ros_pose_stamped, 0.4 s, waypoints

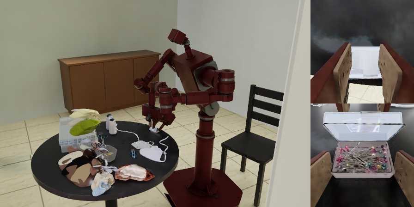R 379 -21 20, 72 44 -54, 52 -85 1, 55. L 421 4 51, 0 -1 -100, 52 -86 1, 24. Base. Camera 950 1659 850, -30 -89 -34, -95 32 0
right_pose: {position: {x: 0.3793, y: -0.0206, z: 0.0199}, orientation: {x: -0.844, y: -0.241, z: -0.462, w: 0.128}}
right_gripper: {position: 0.0545}
left_pose: {position: {x: 0.4205, y: 0.0042, z: 0.0514}, orientation: {x: 0.964, y: 0.267, z: -0.003, w: 0.004}}
left_gripper: {position: 0.0240}
base: {forward: 0.0000, left: 0.0000, turn_left: 0.000}

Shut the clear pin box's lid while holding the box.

right_pose: {position: {x: 0.3792, y: -0.0204, z: 0.0200}, orientation: {x: -0.844, y: -0.241, z: -0.462, w: 0.128}}
right_gripper: {position: 0.0510}
left_pose: {position: {x: 0.4120, y: -0.0005, z: 0.0499}, orientation: {x: 0.964, y: 0.266, z: -0.003, w: 0.004}}
left_gripper: {position: 0.0237}
base: {forward: 0.0002, left: 0.0001, turn_left: 0.000}
